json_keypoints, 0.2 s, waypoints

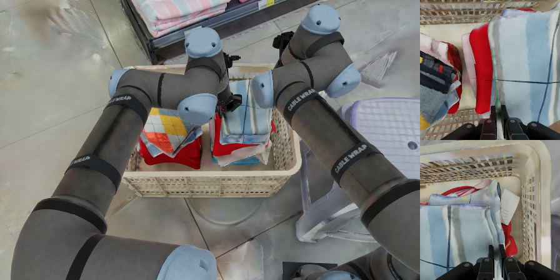R 553 -125 377, 0 18 -98, 0 -98 -18, 10. L 484 25 376, 0 -17 -99, -1 -99 16, 10. Camera 56 42 1164, 40 2 -92, 3 -100 -1
{"right": {"points": [553.1, -146.1, 494.9, 552.6, -110.3, 379.4, 552.6, -140.0, 374.1]}, "left": {"points": [484.1, 45.0, 493.9, 484.1, 10.5, 378.0, 484.5, 40.0, 373.1]}}

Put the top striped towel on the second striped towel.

{"right": {"points": [553.9, -147.8, 480.6, 553.8, -117.1, 364.2, 553.8, -136.8, 360.7]}, "left": {"points": [482.8, 44.4, 477.7, 482.1, 14.9, 360.9, 482.3, 34.6, 357.7]}}
